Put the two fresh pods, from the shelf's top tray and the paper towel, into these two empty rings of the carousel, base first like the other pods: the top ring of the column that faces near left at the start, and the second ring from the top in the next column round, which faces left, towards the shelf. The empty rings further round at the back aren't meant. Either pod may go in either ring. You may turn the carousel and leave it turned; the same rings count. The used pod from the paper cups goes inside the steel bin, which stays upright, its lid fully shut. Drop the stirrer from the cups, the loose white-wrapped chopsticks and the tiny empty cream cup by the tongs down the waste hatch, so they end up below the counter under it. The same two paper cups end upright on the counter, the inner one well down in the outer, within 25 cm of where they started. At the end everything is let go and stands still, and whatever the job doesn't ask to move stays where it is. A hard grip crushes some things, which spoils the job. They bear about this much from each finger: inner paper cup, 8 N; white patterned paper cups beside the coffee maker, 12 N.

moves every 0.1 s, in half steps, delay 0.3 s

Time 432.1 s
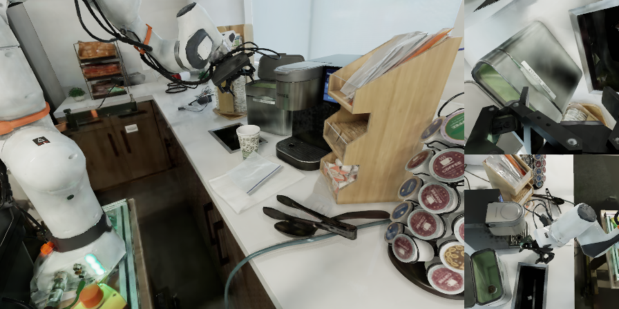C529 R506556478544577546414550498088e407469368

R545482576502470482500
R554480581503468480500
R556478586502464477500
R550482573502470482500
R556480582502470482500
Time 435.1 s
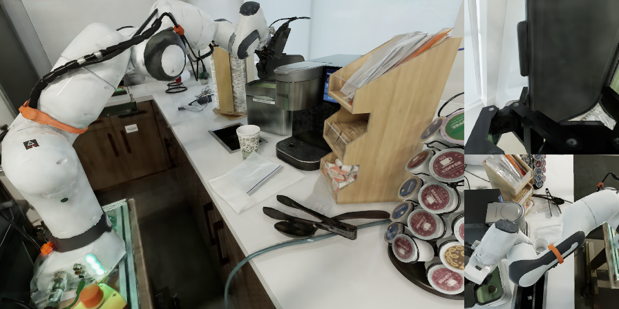C529 R537546540527564572457575449088e443509405

R464506430499506504500
R463506431
R464506434
R467508437
R470512440
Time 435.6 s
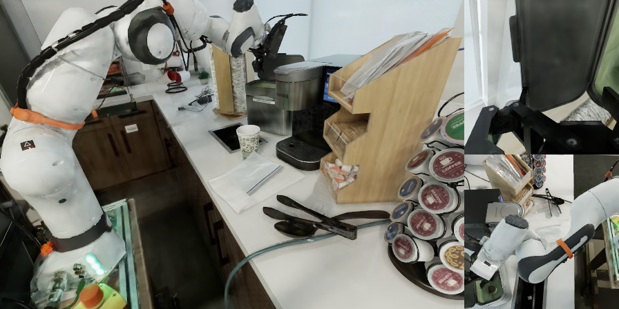C529 R532543533528564571457575450088e439498398

R473524446
R476536449
R476540449
R476542449
R469526444
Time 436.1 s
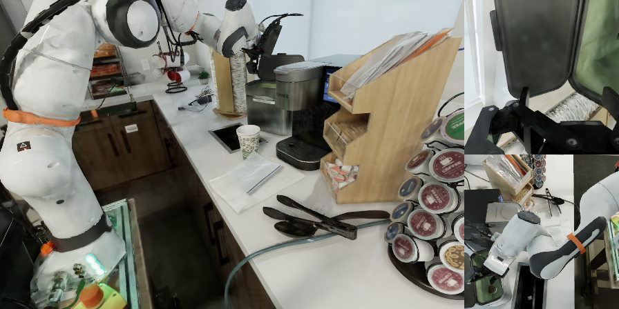C529 R526543526527565571456574449088e435490392

R464512440
R449474447
R435444455
R424418464
R415404469
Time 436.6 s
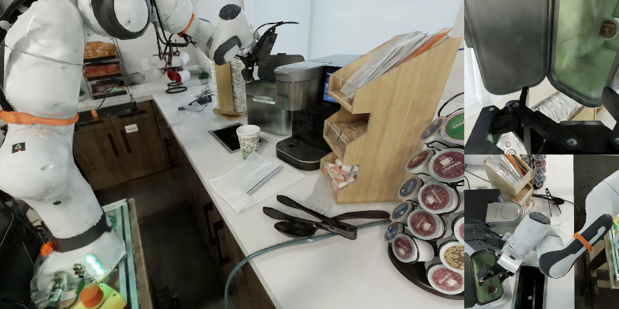C529 R520548520527565571456574449088e432485387

R437434473501506503500
R462468476501506504500
R487498478500506506500
R502516484500506506500
R509518488500506506500
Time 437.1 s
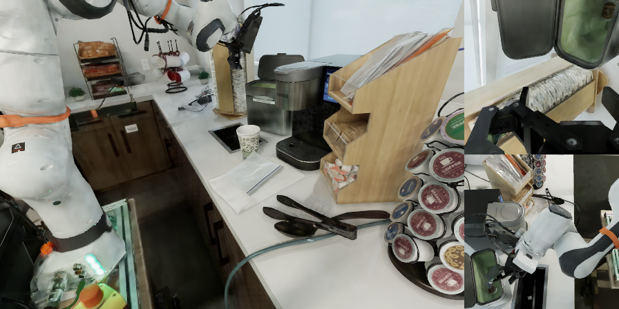C529 R507533517528563572459576450088e421476380

R510512491500506506500
R509506493502506505500
R505502498
hold
R499498504
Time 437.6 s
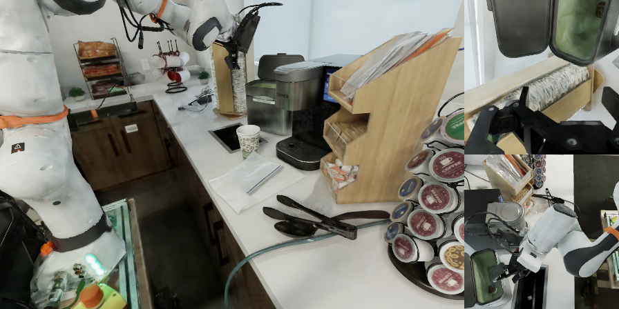C529 R506534514529564571457575450088e419475379

R498498506
R501498504
R501498503
R504498501
R504498501
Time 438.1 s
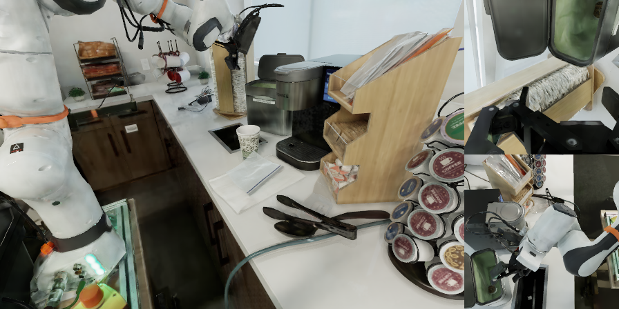C529 R506534514528564571455574451088e419475379

R504498501
R503498503
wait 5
R525504520
R550508537
R573510552
R566510547
R570514553
R573512556
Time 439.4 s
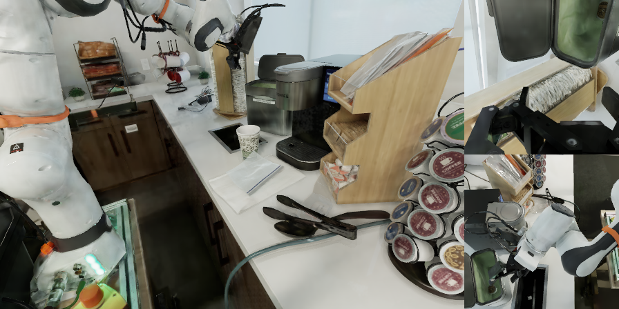C529 R508534516529563572455575452088e421476380

R581510563
R565506551
R568510552
R573510556494498500500
R582510561494498500500
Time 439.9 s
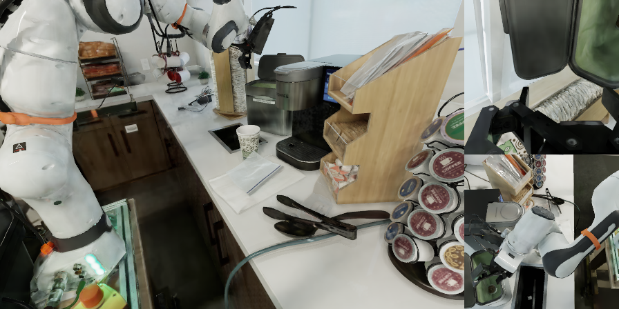C529 R521536523529562572455576453088e431484387

R567508550
R566520552
R561528550
R549524541
R541530538
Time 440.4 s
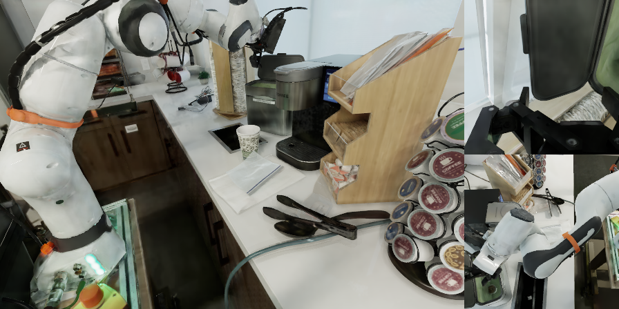C529 R532537531528563573455576452088e439495395

R535530532494502498500
R528530527494502498500
R522522521494502498500
R517520517492500499500
R517518512492500499500
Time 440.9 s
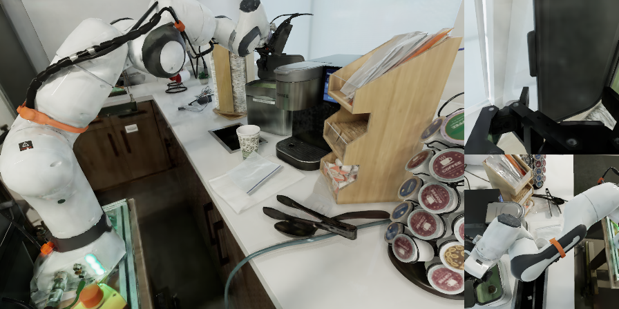C529 R539542538528562573455576453088e444507402

R516516510492500499500
R516516510492502497500
R514518509492502497500
R514520509492502497500
R510516508492502497500
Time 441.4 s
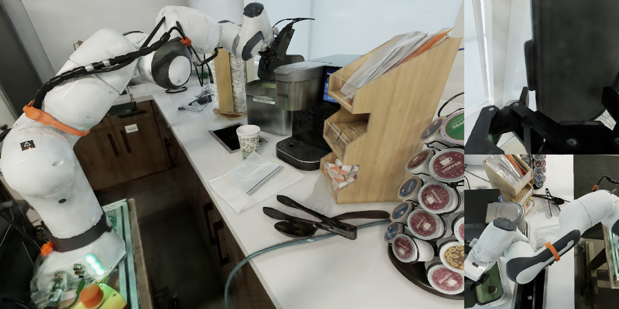C529 R541546541527562573455576453088e446514406

R509514503492502497500
R506512502491502497500
R504510499490500498500
R503510499490500498500
R505508498492502497500
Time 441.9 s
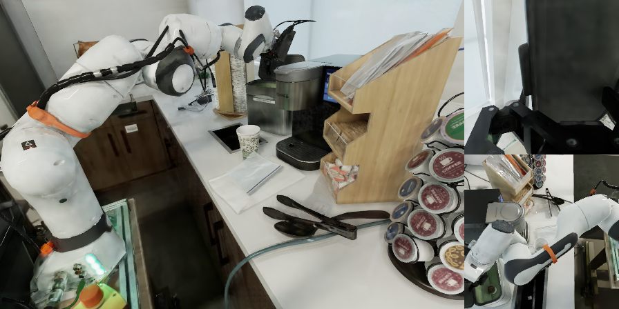C529 R543547542528562574455576454088e446519408

R505506498494502498500
R503506499
R503504499
hold
hold
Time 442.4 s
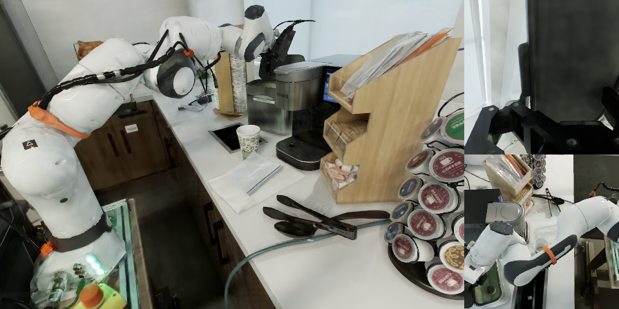C529 R543548542528564572455575451088e446521409

hold
hold
hold
hold
hold
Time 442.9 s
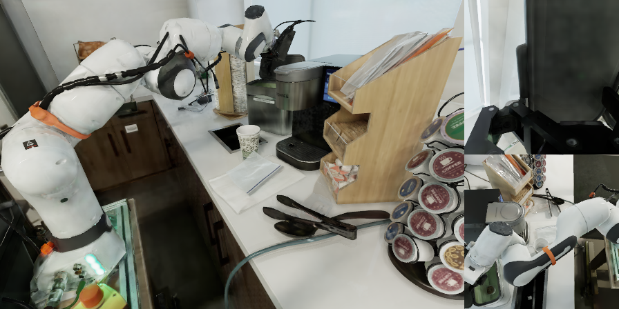C529 R543549542529564571455575451088e446522409

R489494490
R480490478
R471486468
R462482459
R451482453
R444484448
R441490445
R438496443
R436500441
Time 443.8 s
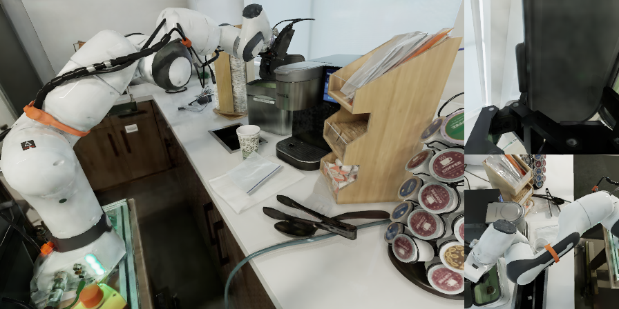C529 R542547539530564571455575452088e445514405

R436502441
R446504451
R449504452
R452502457
R455500460
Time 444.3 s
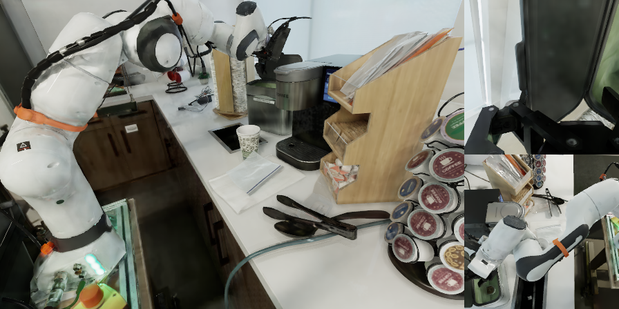C529 R536545533530564571454575452088e443502398

R459498466
R460496469
R462494469
R462494469
R463494467
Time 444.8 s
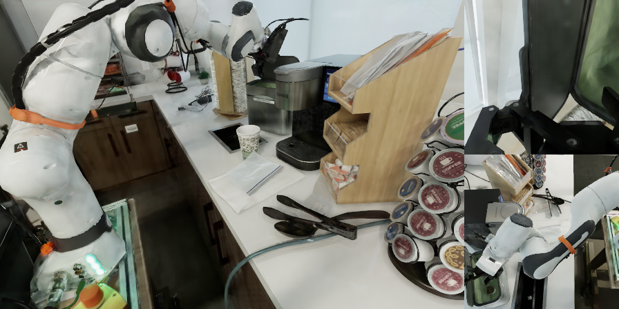C529 R533546529529565570454574451088e441496394

R466494471
R468494476
R473492480
R474492482
R476494485
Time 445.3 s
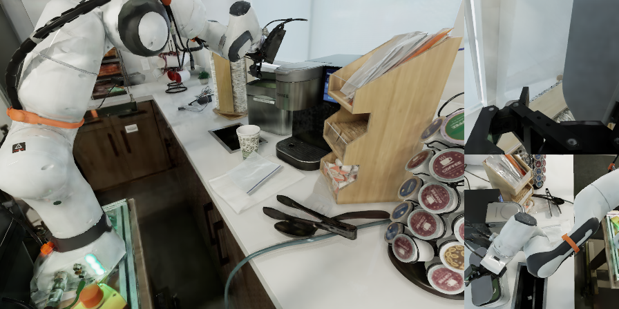C529 R530546527529565570453574451088e440493392

R478494486
R478498486
R481508487
R486516491
R491518495
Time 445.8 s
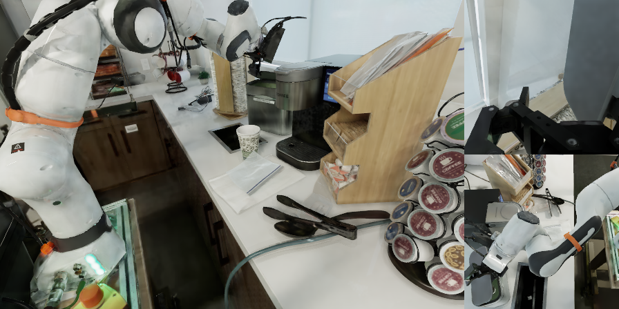C529 R529545526529564571454575452088e439492391

R497514501
R501506503
R504500506
R504496506
R504496506
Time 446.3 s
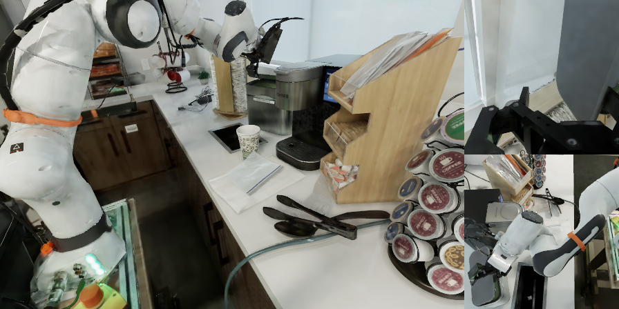C529 R526546524529564571455574451088e437489389

R504496506
R504496506
R504496506
R504498506
R504498506
R502500505
R502502505
R502504505
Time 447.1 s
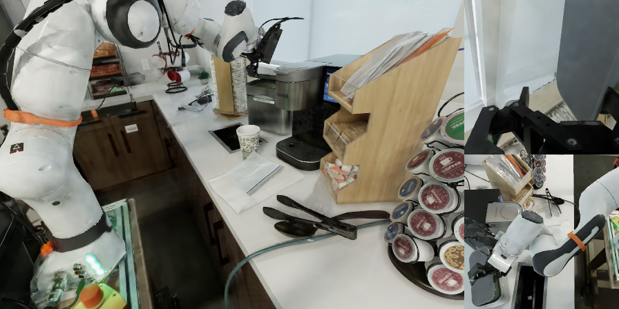C529 R527545524529564571455575451088e437489389

R501506504
R501504503
R499504502
hold
hold
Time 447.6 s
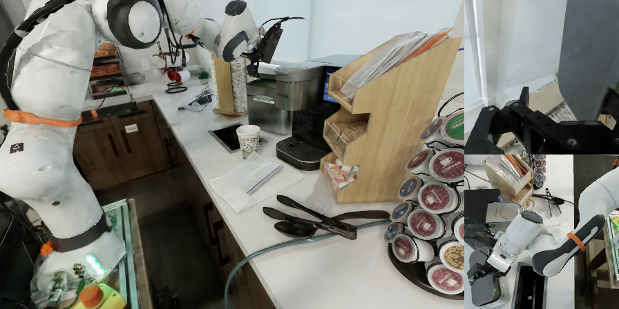C529 R527545524529564571455575451088e437490389

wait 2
R490508492
R483518483
R474524472
R467528461
R457516448
R448502439
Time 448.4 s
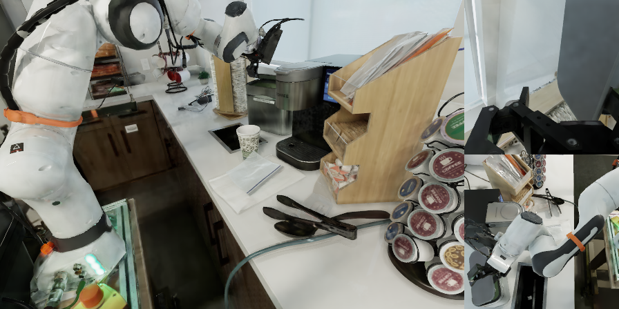C529 R526546524528564572455575451088e437490389

R433466439
R418438445
R408418450495500496500
R402410454494502498500
R423442455493504502500
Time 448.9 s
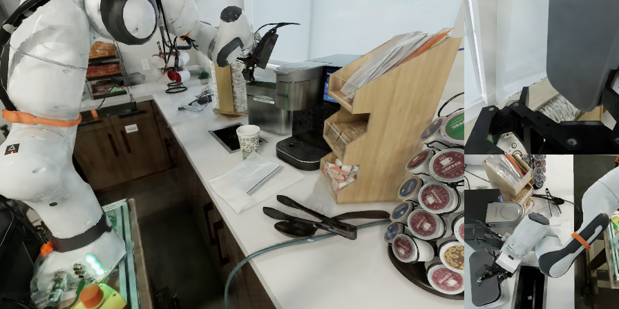C529 R521547522527563573455575452088e435486386

R448474456492504504500
R471504458492504504500
R486520463492504504500
R493522466494504504500
R494518468494504504500
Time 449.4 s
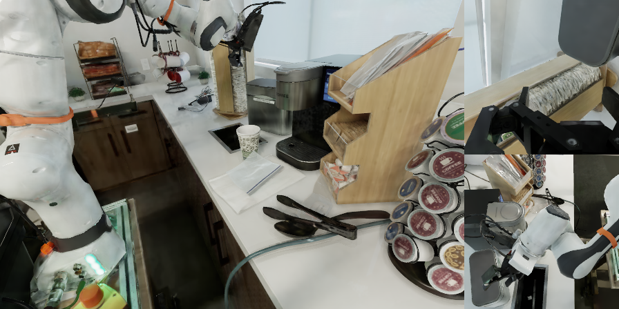C529 R509531520528562573458577452088e425478381

R493510472497504503500
R492502480
R491498488
R493496495
hold
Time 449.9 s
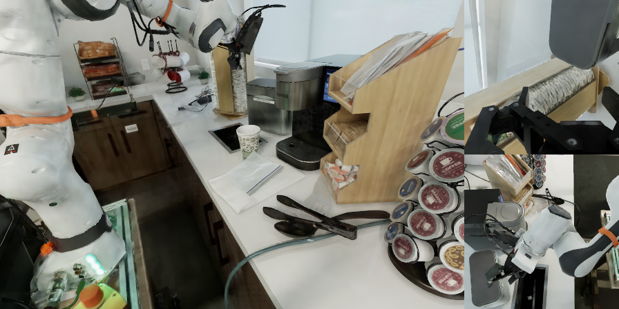C529 R508534517529563572456575451088e423477380

hold
R503502503
R505502504
R504502506
R504502506
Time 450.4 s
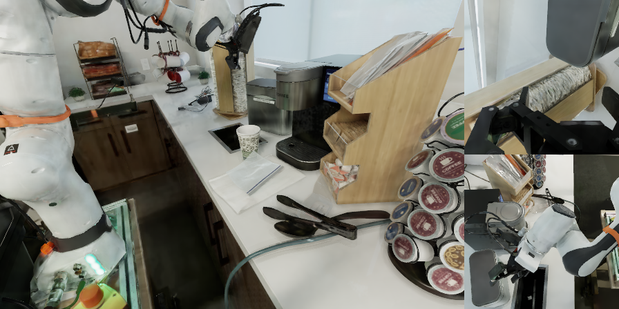C529 R507534515529564571455575451088e421475378

R502502505
R502502507
R502500507
R502500507
R502500505
R502498505
R502496505
R502496505
R502496505
R501496504
R501498504
hold
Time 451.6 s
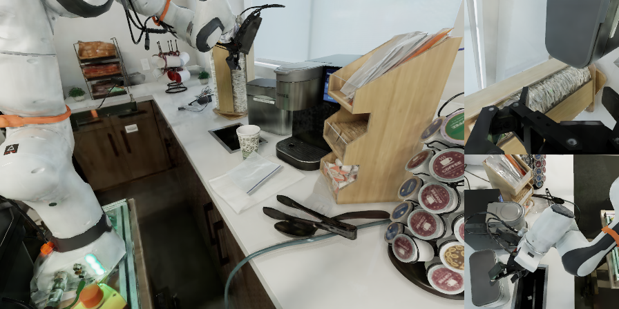C529 R507534515529564571455574451088e422476379

hold
hold
hold
hold
hold
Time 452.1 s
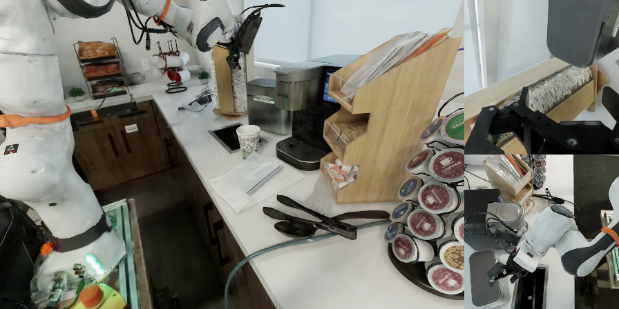C529 R507534515529564571455575451088e422476379

hold
hold
hold
hold
hold
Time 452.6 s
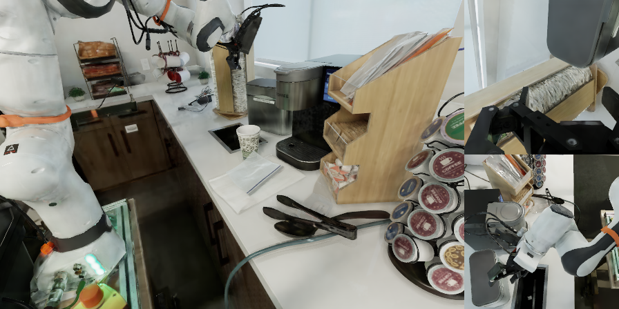C529 R507534516529564571455575451088e422476379

hold
hold
hold
hold
hold
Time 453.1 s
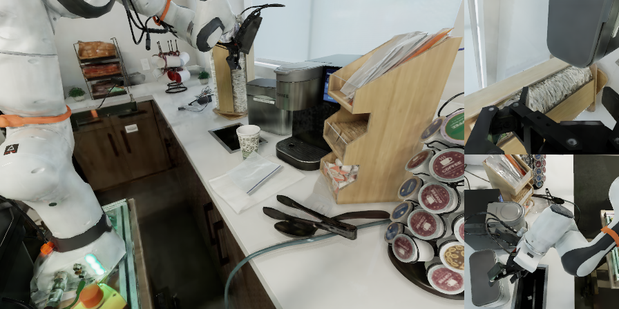C529 R507534516529564571455575451088e422476379

done
